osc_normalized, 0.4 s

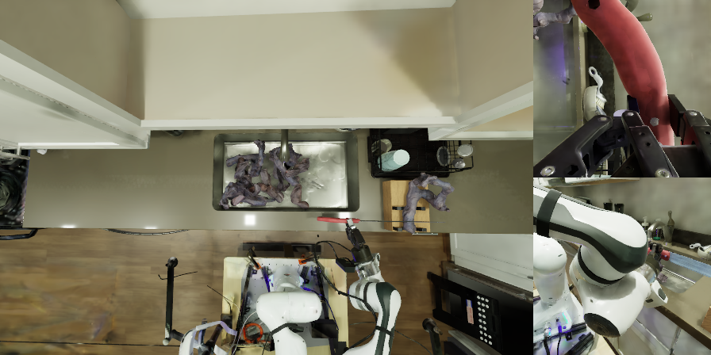R 346 -234 153, 92 39 0, 1 -3 100, 31. Camera 420 54 1150, 9 6 -99, 5 -100 -6

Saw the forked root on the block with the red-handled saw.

[0.008, -0.360, -0.014, 0.000, 0.000, 0.000, 1.00]
